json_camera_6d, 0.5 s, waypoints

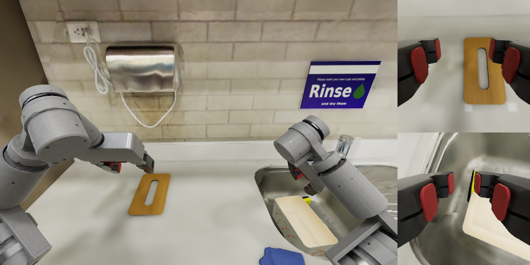R 443 210 802, 37 50 78, 39 68 -62, 52. L -247 134 715, 1 41 91, 100 5 -3, 106. Base. Camera 547, -1 -90 -44
{"right": {"position": [0.443, 0.210, 0.802], "rotation": [0.842, -0.535, -0.061, 0.388, 0.682, -0.620], "gripper": 0.052}, "left": {"position": [-0.247, 0.134, 0.715], "rotation": [0.053, -0.913, 0.406, 0.999, 0.046, -0.027], "gripper": 0.106}, "base": [0.000, 0.000, 0.000]}

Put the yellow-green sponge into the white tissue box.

{"right": {"position": [0.457, 0.228, 0.801], "rotation": [0.902, -0.430, -0.019, 0.315, 0.690, -0.652], "gripper": 0.052}, "left": {"position": [-0.247, 0.134, 0.715], "rotation": [0.054, -0.912, 0.407, 0.999, 0.047, -0.029], "gripper": 0.106}, "base": [0.000, 0.000, 0.000]}
